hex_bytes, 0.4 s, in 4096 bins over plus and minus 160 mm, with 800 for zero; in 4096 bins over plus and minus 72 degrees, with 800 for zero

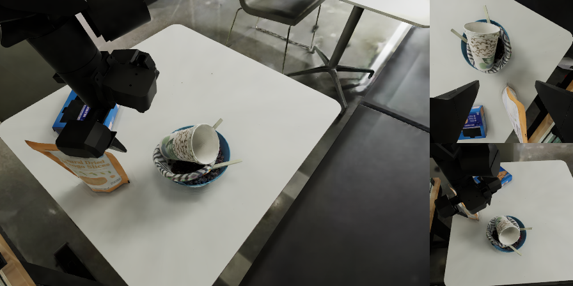R -144 328 262, 19 98 3, -21 7 -98, 80. Camera 572, 0 82 57, 100 0 0

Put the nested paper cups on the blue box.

98F526AFA78983D8D800B
